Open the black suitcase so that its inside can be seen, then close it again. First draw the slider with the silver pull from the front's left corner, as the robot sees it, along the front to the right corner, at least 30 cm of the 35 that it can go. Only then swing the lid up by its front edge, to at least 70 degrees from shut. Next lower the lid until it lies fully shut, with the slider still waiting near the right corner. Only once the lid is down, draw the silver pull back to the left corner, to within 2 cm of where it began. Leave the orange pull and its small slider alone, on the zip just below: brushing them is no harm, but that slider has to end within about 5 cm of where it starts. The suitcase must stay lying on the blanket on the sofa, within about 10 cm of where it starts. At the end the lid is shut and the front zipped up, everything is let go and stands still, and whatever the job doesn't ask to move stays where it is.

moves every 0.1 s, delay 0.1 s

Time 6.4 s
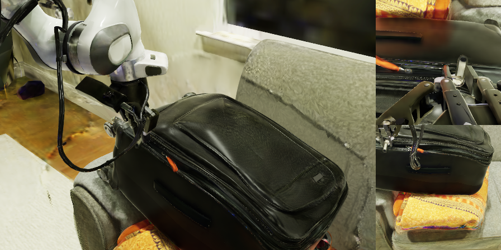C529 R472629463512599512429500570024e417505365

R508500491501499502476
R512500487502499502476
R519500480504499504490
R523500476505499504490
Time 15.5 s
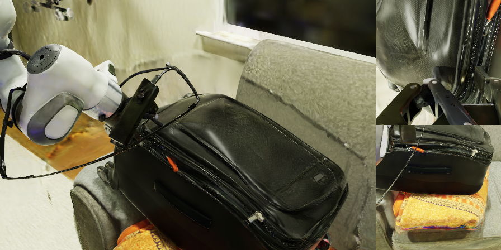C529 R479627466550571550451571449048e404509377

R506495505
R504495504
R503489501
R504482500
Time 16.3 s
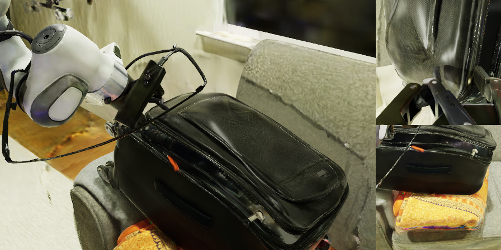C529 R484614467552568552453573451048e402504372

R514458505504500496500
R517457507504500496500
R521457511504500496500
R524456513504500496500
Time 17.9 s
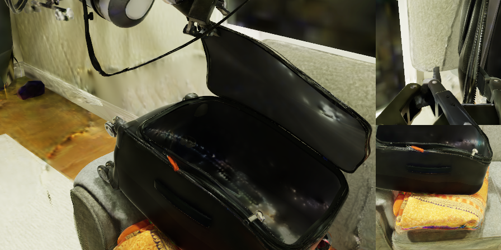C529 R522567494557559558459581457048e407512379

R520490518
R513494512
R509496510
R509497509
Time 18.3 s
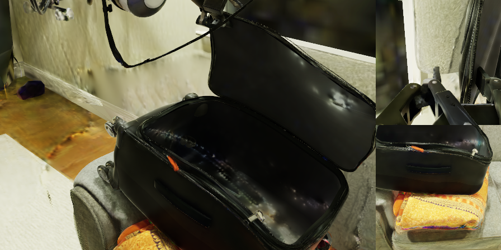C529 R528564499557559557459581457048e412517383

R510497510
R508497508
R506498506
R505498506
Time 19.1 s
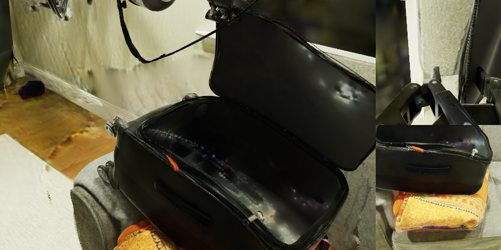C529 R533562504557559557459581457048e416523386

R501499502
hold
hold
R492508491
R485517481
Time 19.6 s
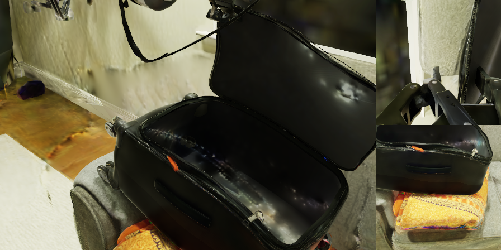C529 R533563504557559557459581458048e415522385

R487514483
R482508485
R478508483
R478508482
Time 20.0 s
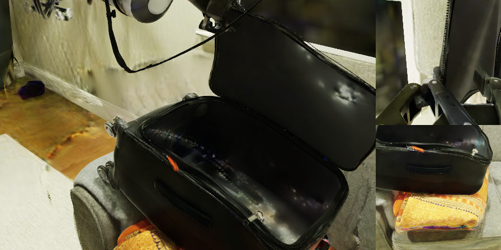C529 R528567498557559558459581458048e412516382

R478511482
R478512481
R476513480
R472511482
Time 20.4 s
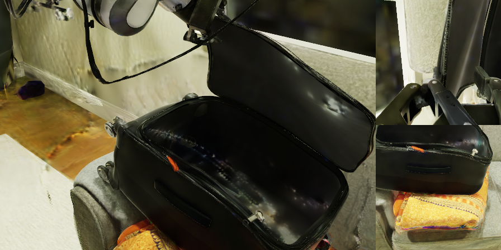C529 R517573489557559558459581458048e406508376

R473510483
R472510483
R474514483
R476517482
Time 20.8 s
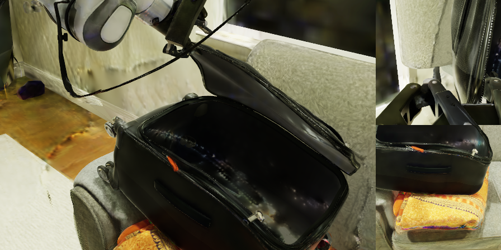C529 R507577482556559558459581457048e401503371

R479518483
R480519484
R480521485
R481522485
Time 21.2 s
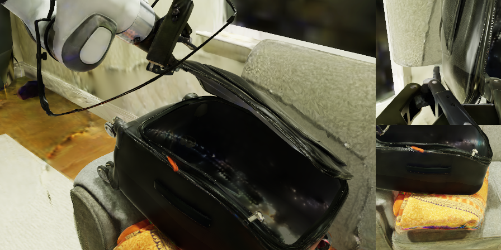C529 R498587476557559557459581457048e400501368

R483524487500500501500
R483526490498500503500
R483527490497500503500
R484527492498501503500
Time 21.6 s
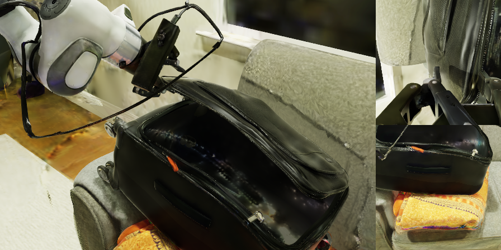C529 R491598471554563556457578454048e400501369

R485529493498501503500
R488527494498500502500
R489527495498500502500
R489529496498501503500
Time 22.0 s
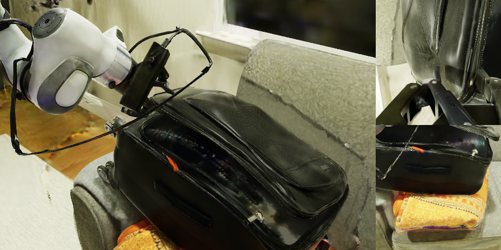C529 R485610468552567553453574452048e400503371

R492523498
R494519499499500501500
R494520499498500502500
R494520499
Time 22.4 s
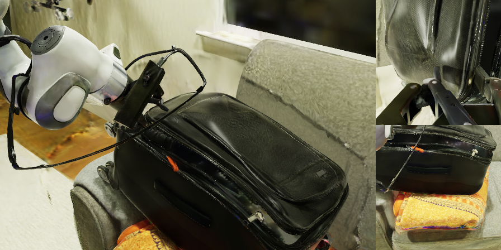C529 R482620467550571550451571449048e400506375

R495515500
R496508498
R495506495
R493498489
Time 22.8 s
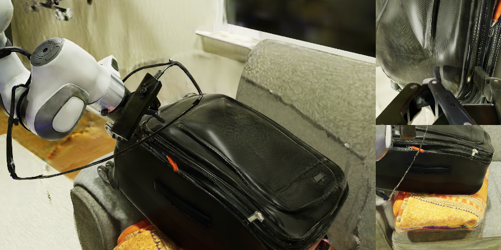C529 R480625466550571550450570449048e401507376

R491493484
R495489480500505506500
R502490479500509512500
R509492480499511514500
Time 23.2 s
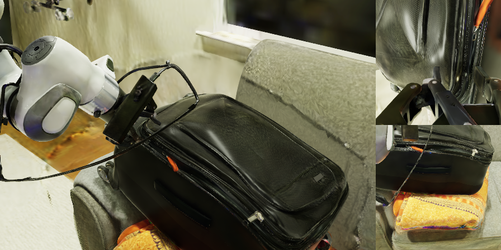C529 R479622459547575546441566453048e400503371

R511492479499511514500
R510496479499512514500
R511496480500511514500
R514497478500511514500
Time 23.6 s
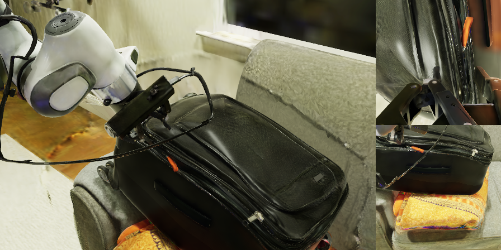C529 R484620450538584538422551464048e400499364

R516498477500511514500
R517498478500511514500
R517499479500511514500
R520501478500512514500
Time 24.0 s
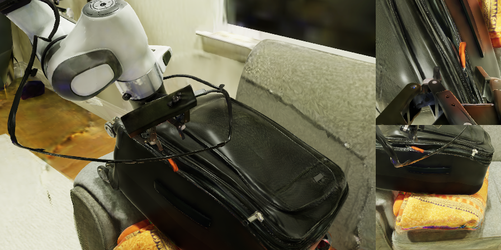C529 R493619440526591532408533479048e404498360

R520502479501512514500
R521504479501511514500
R522505479501511514500
R523504481502511513500
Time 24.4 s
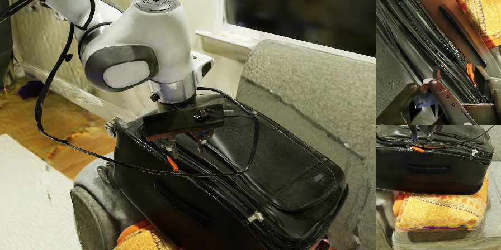C529 R502620431512595529401513497048e410499360

R523505482502511513500
R522507482502511513500
R523507482502511513500
R523508483502511512500
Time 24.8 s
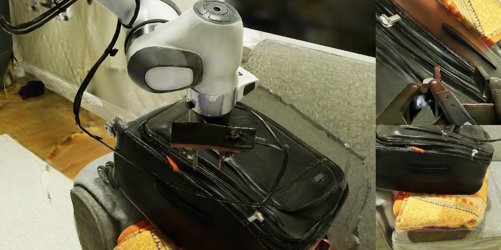C529 R512623422499595530401494514048e418504362

R523509483502511512500
R524510484503511512500
R524509484503511513500
R524510485503512513500
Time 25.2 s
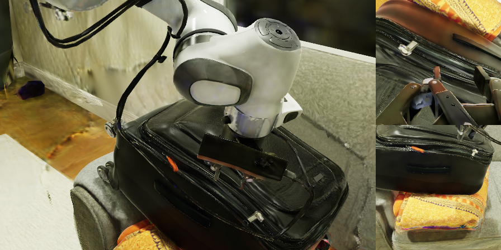C529 R521626415488594532407479528048e427510364

R523511487503512512500
R513508494502507507500
R510506496502506506500
R510505497503508507500
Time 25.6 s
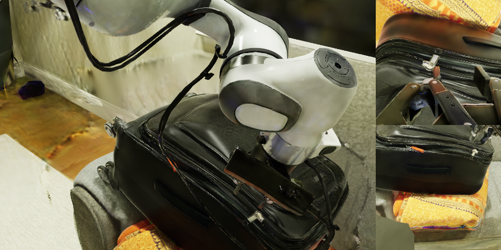C529 R529630410480591537417464542048e439519363

R513509492503507507500
R510507493502504505500
R506503500501504504500
R505502502501505504500
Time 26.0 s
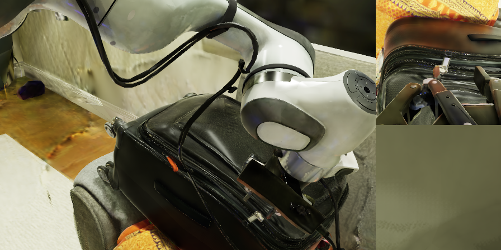C529 R533633407476588541424456548048e444524362

R506505498502504504500
R506505497502503503500
R505503499501503503500
R504503500501504503500
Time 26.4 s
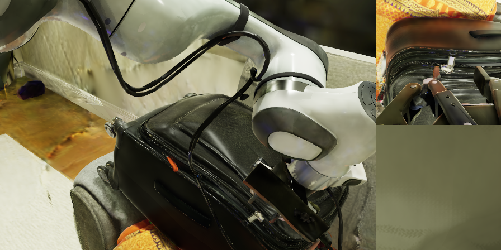C529 R536635406474586543429452551048e447527361

R504504499502504503500
R503502499502502502500
hold
R500499503
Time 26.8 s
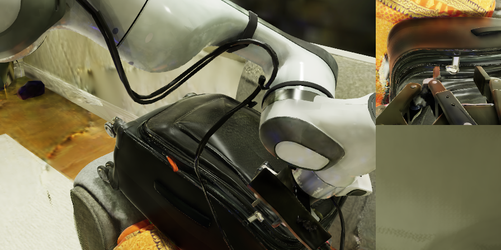C529 R537636405472585545432449553048e448529360

R500500502
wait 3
R498508505
R497515508
R497518508
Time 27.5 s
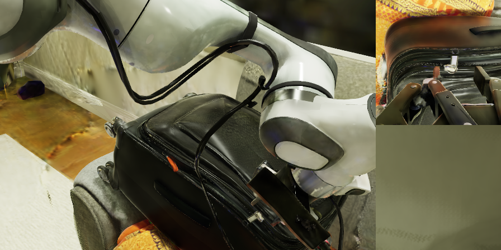C529 R536639407472584546432449553048e448530361

R498513506
R498507503500500500500
R499507503
R499506502
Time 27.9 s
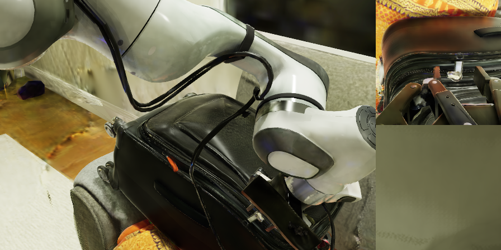C529 R535643409472585545432449553048e449532362

R500505503
R499504503
R499506504
R499507503
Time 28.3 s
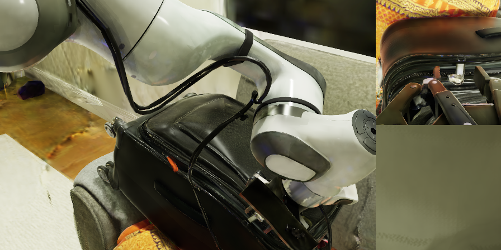C529 R534645410472585545432449553048e449533363

R500503501
R500500500
hold
hold
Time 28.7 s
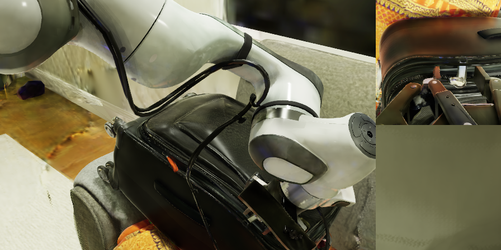C529 R534646410472585545432449553048e449533363

R500499500500500500460
R500499500500500500460
R499499500500500500460
R499499501500500500464
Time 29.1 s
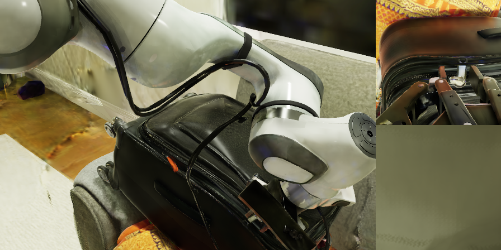C529 R534646410472585545432449553031e449533363

R497499502500500500473
R496498503499500500476
R490494507498501499476
R486492511497501498476
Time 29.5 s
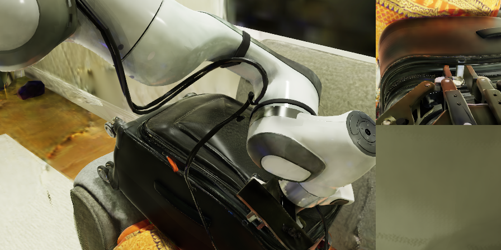C529 R533645411473585545432450554024e447530364

R480489516496501497490
R477488519496501496490
R475488520496501496490
R475488521496501496490
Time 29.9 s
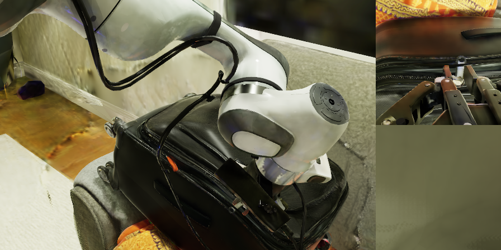C529 R524640418478589540430457557024e439522367

R476490520496501496490
R476490520496501496490
R476491521496501496490
R476491521496501496490
